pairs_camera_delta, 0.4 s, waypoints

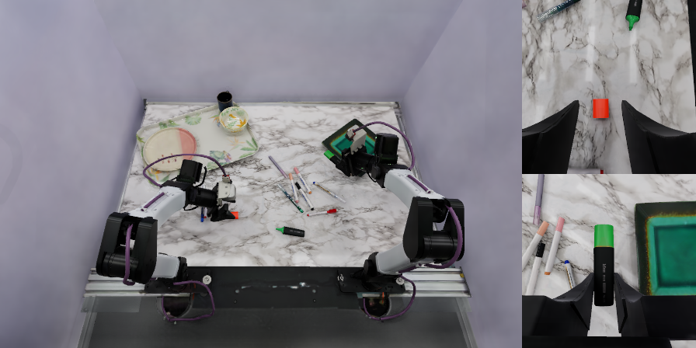R 285 -39 1020, -52 -27 81, 79 -52 33, 26. L -94 114 961, 86 22 47, 6 86 -51, 54. Camera 966, 1 -50 -87

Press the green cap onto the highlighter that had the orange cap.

R: position x=+49 y=-58 z=+14 rotation rx=+3.2 ry=+6.6 rz=+13.6 grip=-26 | L: position x=-1 y=-1 z=+0 rotation rx=+0.0 ry=+0.1 rz=+0.5 grip=+1
